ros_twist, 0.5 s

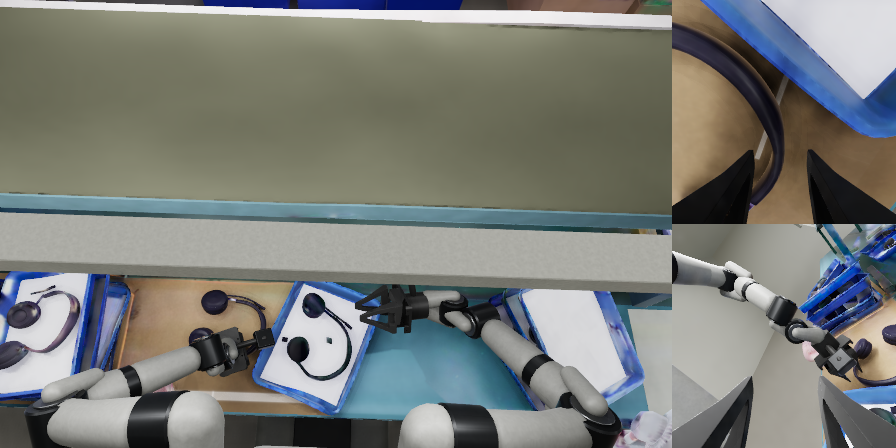R 319 -88 296, -15 98 9, 72 17 -67, 44. L 265 206 45, 6 -10 -99, -95 -33 -2, 35. Camera 61 -23 1298, 42 -1 -91, 2 -100 1

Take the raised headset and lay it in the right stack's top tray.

right_twist: {linear: {x: 0.000, y: 0.000, z: 0.000}, angular: {x: 0.00, y: 0.00, z: 0.00}}
right_gripper: {position: 0.046}
left_twist: {linear: {x: 0.003, y: -0.004, z: -0.033}, angular: {x: 0.00, y: 0.00, z: 0.00}}
left_gripper: {position: 0.036}
